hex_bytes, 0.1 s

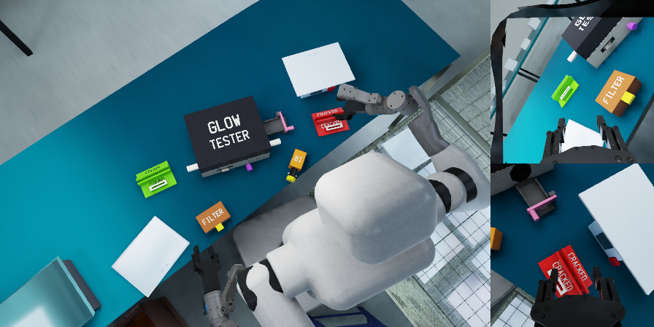R 346 1100 527, -52 79 33, 26 -23 94, 54. L -122 1077 24, -28 35 90, 73 68 -4, 49. Camera 1263, 1 96 27, 100 -1 0

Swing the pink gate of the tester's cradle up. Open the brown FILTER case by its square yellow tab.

8167F48138137FE7EE44D7F782180181780D813542
